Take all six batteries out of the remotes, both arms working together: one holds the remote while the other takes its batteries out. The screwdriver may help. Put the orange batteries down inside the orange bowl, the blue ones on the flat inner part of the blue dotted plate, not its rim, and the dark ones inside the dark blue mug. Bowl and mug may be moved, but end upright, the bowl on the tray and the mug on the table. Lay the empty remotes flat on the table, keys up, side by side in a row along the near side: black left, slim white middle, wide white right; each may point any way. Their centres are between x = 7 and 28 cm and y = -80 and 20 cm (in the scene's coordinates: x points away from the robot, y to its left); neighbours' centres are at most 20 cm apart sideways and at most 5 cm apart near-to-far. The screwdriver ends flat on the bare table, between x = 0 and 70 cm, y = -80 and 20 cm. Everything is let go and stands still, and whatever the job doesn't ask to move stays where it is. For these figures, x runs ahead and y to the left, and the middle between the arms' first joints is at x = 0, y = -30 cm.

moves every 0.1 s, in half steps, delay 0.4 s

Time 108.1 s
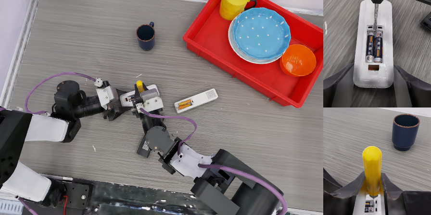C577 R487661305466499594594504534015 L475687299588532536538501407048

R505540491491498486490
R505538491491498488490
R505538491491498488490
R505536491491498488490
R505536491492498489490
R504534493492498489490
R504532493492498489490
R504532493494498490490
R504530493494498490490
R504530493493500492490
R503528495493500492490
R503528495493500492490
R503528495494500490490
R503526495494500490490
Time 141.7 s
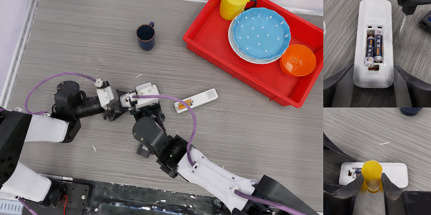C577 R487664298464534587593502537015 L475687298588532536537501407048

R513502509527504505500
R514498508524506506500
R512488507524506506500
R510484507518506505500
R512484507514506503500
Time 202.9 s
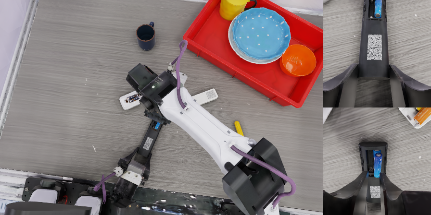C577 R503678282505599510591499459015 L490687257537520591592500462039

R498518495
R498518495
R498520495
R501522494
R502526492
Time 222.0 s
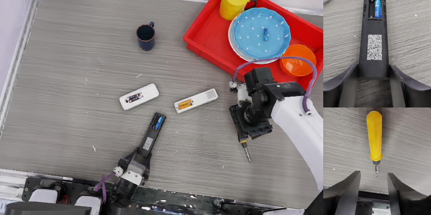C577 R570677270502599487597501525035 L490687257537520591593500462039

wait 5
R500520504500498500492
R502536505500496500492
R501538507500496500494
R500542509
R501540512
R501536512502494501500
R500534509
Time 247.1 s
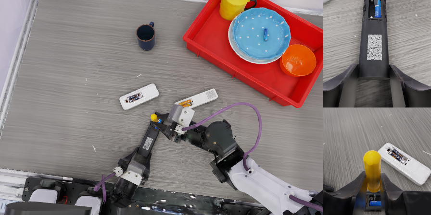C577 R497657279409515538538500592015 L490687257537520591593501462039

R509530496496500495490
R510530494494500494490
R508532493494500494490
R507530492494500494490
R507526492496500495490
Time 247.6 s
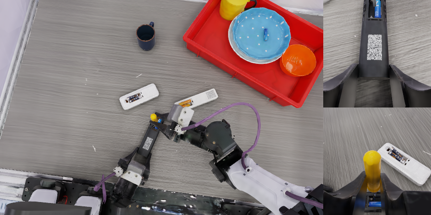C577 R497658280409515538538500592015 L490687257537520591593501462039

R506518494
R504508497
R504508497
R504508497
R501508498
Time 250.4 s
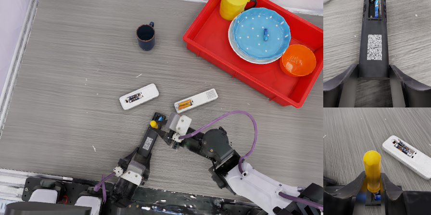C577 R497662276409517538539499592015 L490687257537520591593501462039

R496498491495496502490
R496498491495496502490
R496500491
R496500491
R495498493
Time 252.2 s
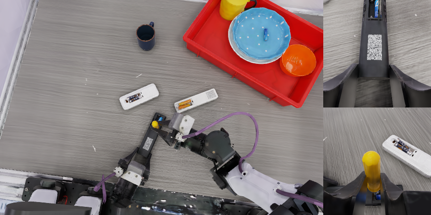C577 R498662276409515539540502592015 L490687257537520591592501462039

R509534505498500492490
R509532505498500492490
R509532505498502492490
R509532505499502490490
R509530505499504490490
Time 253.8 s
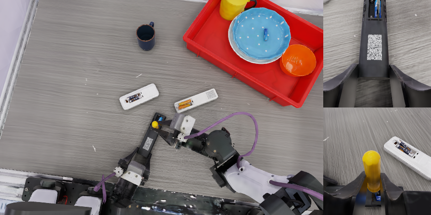C577 R498663276408512537537501593015 L490687257537520591592501462039

R509524505496504491490
R511524506495506493490
R510524507495506493490
R511522506495506493490
R511522506495506493490
R511522506495506493490
R504518497509506487490
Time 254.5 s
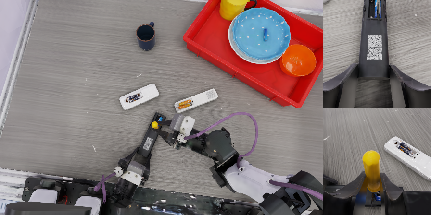C577 R498663275408513536536500593015 L490687257537520591592501462039

R498516487524506481490
R494518478538506475490
R491520470546504473490
R495520475544504474490
R497520476538504475490
R500520479535504478490
R501522482532504479490
R504520488525502484490
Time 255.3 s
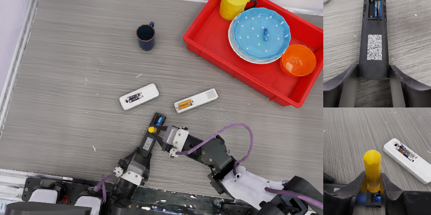C577 R496664272409513539536482591015 L490687257537520591592501462039

R504520488522502485490
R504520488522504485490
R504522488525506484490
R506520489525506484490
R506512494514506491490
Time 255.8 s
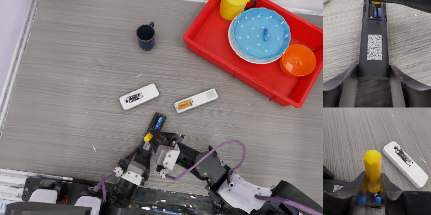C577 R494664268410514541533462586015 L490687257537520591592501462039

R507506499505506496490
R508502502500508500490
R507502504496508503490
R509500505496508503490
R507500504494508503490
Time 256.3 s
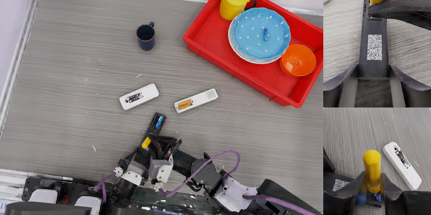C577 R493667265410515541527445579015 L490687257537520591592501462039

R507500504494508503490
R507500504494508503490
R507500504494506503490
R505500503496504503490
R505500503
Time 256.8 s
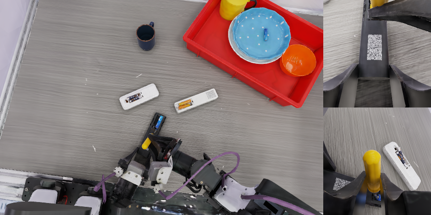C577 R493667264410516541526444579015 L490687257537520591592501462039

R503500504
hold
hold
R500490509486500504490
R499478518475500509490
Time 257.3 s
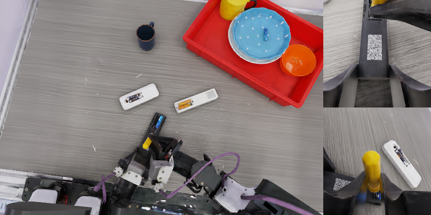C577 R493667265411515543529446579015 L490687257537520591592501462039

R498466524463500514490
R496458528458500518490
R495446527457498520490
R493436526459496521490
R495426527462494525490
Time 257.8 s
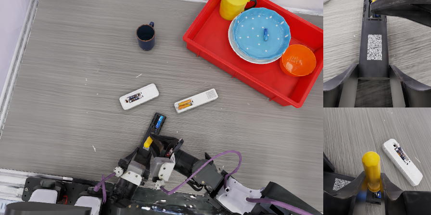C577 R494666266411516543532453582015 L490687257537520591592500462039

R494416528465492527490
R490414531473490529490
R486410531479488530490
R478410520497486526490
R473410513510484524490
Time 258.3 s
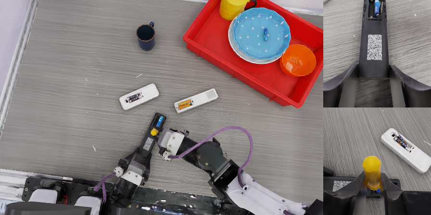C577 R498664272413524544541484590015 L490687257538520590592500462039

R468410505523482521490
R468410505527482521490
R466410504530480521490
R466410504530480521490
R468410505530482521490
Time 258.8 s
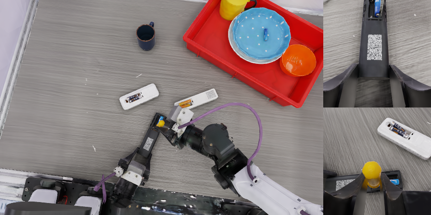C577 R501664276415531542547508588015 L490687257538520590592500462039

R469412503530482521490
R471422503528486520490
R478440504523490517490
R488458514519500510490
R495468518517504507490
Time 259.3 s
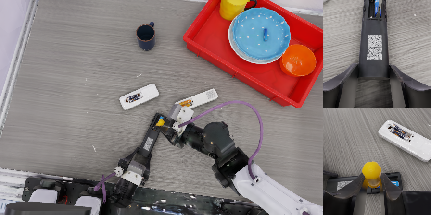C577 R500662277413529540544508589015 L490687257538520590592500462039

R498476520513506505490
R500484516512506504490
R501492514508506502490
R503498511504506500490
R505506507
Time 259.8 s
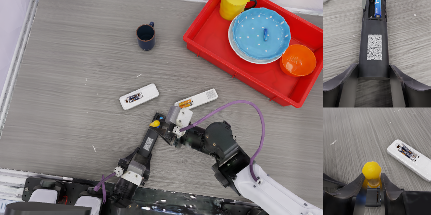C577 R497654275408520535536505593015 L490687257538520590592500462039

R504510505
R504510502
R503510499
R501510498
R501510498
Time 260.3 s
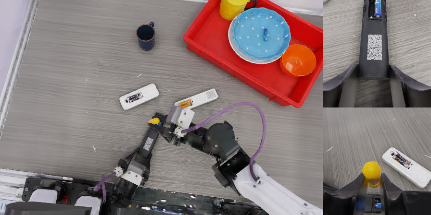C577 R497652277408516537538501593015 L490687257538520590592500462039

R501510498
R501510498
R501508498
R501508498
R501506498
R501506498
R501504498
R501504498
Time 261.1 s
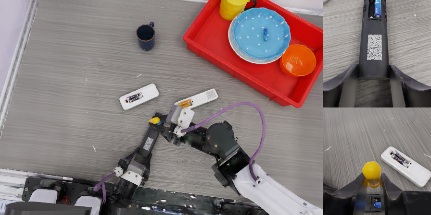C577 R497652277409517538538501592015 L490687257538520590592500462039

R501504498
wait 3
R524486497487506491490
R547470493476514480490
R567452493467520473490
R577432496466522470490
R585454494460524465490
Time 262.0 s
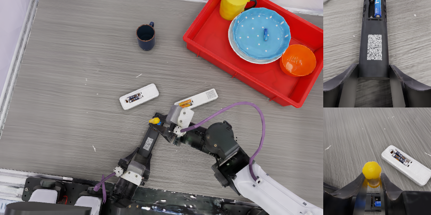C577 R497653277409518537538502592015 L490687257538520590592500462039

R591490483449524459490
R594522473445524454490
R596532470445522454490
R596536470449522456490
R596534470449522459490
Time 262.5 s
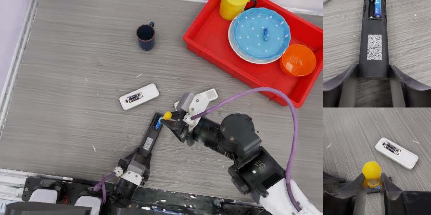C577 R506639278416533544549509587015 L490687257537520591592500462039

R593538471451522460490
R590540472451522460490
R591542470453522461490
R591538470455520462490
R593538471456520463490
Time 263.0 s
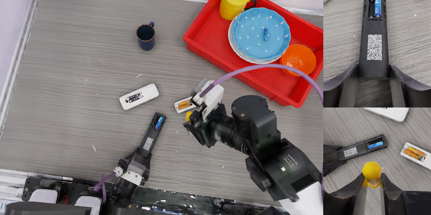C577 R521641275434563541564519574015 L490687257537520591592500462039

R590538472456520463490
R589540471456520463490
R589538471456520463490
R589546471458520464490
R587552470458520464490
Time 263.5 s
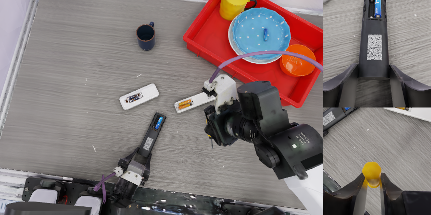C577 R536648273456585529578521559015 L490687257537520591592500462039

R567542473467514473490
R562548474470514475490
R560554478471514478490
R560560478471514478490
R564574471466514475490
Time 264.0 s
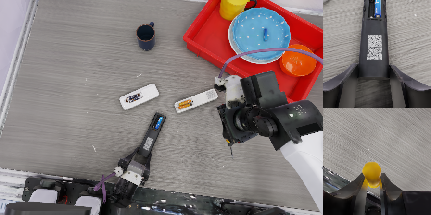C577 R551657271478597511589516543015 L490687257537520591592500462039

R565580464464514474490
R560574469468514476490
R558576472469516477490
R554576475474514477490
R540572476480512482490
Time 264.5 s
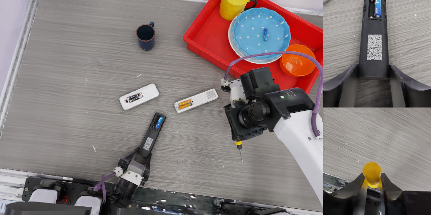C577 R560667270491600497594510534015 L490687257537520591592500462039

R528564477486508488490
R518546480492506493490
R511532483493506496490
R510526482493506496490
R510528481492506498490
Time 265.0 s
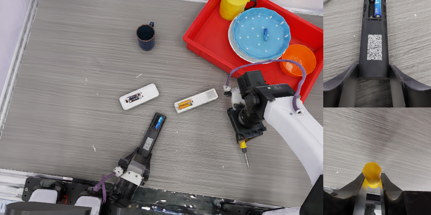C577 R568682268502599483596503527015 L490687257537520591592500462039

R510526482494504499490
R510520482494504499490
R509516484494504499490
R509514484494504499490
R509514484494504499516
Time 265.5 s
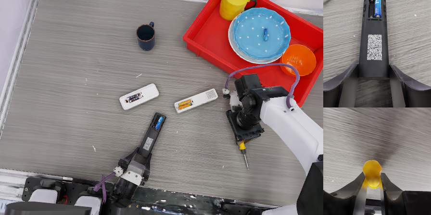C577 R569686267503598482596502527015 L490687257537520591592500462039

R507512483494504499516
R506510485494504499514
R504502484494502499500
R504500484494502499500
R504500484
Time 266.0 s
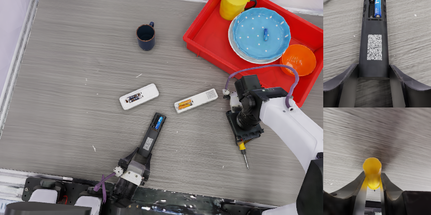C577 R569688267503598482597502526021 L490687257537520591592500462039

R504500484
R503500486
R502500488
R499480488
R500460491
R499440493
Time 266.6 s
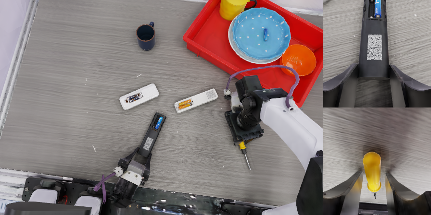C577 R569688267503598482597501525029 L490687257537520591592500462039

R498424504
R496430516509498500500
R494440528512498502500
R493456526512498502500
R494466524511498501500
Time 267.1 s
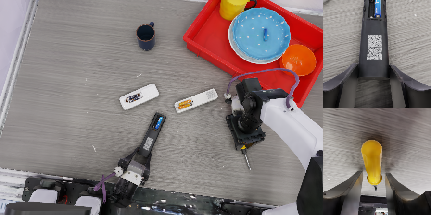C577 R570687263504597475597502524029 L490687257537520591592500462039

R493470526512500502500
R494470528512500502500
R495472527512500502500
R495480518511498501500
R496492507
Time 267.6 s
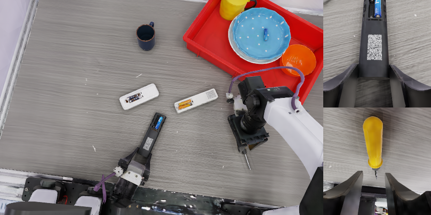C577 R570682262504597474597502524029 L490687257537520591592500462039

hold
R499504497
R499504497
R499504497
R499504497
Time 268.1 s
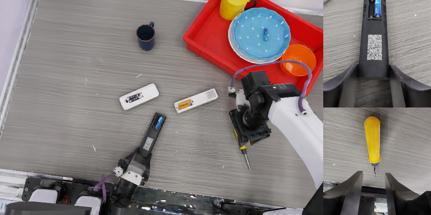C577 R570678266503598481597501524029 L490687257537520591592500462039

R499504497
R499504497
R499504497
R499504497
R499504497
R472496505500508500490
R444486511503516499490
R427480517504522500492
R415474527509526500500
R412474528508532502500
R415478522506534501500
R409484521505534503500
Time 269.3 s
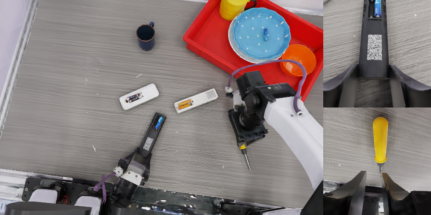C577 R566677266504598482597500523020 L490687257537520591592500462039

R406488522505536503500
R409490521505534503500
R407492525507536504500
R406492527507536504500
R411492527507536504500
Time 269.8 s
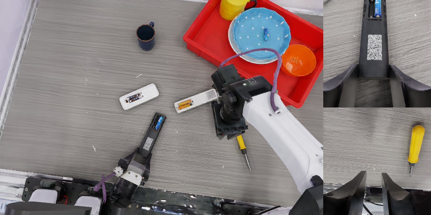C577 R551673270504599488599497510020 L490687257537520591592500462039

R406494527507536504500
R406496527508536502500
R411496527508534502500
R408502528508534502500
R411508527508534502500
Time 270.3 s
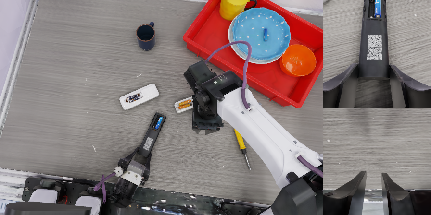C577 R534672274502600493600498493020 L490687257537520591592500462039

R417512528509534500500
R426516528507530499500
R440516527508528498500
R452514526508524498500
R463512523508520498500
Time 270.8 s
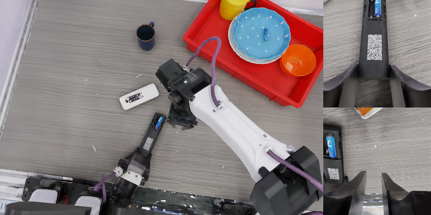C577 R516673277500600497597500477020 L490687257537520591592500462039

R468508521507516499500
R475506521507512499500
R483510518505510498500
R489514517504506500500
R492518514
